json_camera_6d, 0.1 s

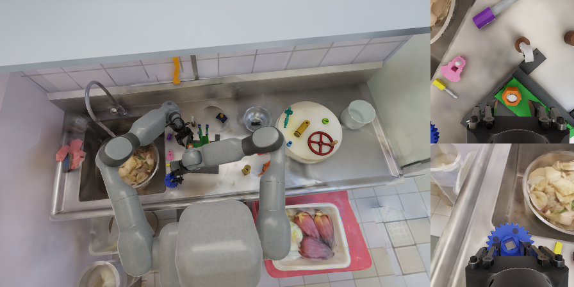R -242 200 1220, -46 45 77, -32 -89 32, 34. L -156 -2 1283, 18 51 84, 74 -63 22, 56. Camera 1285, -2 -34 -94
{"right": {"position": [-0.242, 0.200, 1.220], "rotation": [-0.828, 0.096, -0.552, -0.320, -0.890, 0.325], "gripper": 0.034}, "left": {"position": [-0.156, -0.002, 1.283], "rotation": [-0.645, -0.584, 0.492, 0.742, -0.633, 0.222], "gripper": 0.056}}

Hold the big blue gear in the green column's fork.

{"right": {"position": [-0.242, 0.199, 1.219], "rotation": [-0.827, 0.096, -0.554, -0.320, -0.891, 0.323], "gripper": 0.000}, "left": {"position": [-0.156, -0.002, 1.283], "rotation": [-0.646, -0.584, 0.492, 0.741, -0.633, 0.222], "gripper": 0.056}}
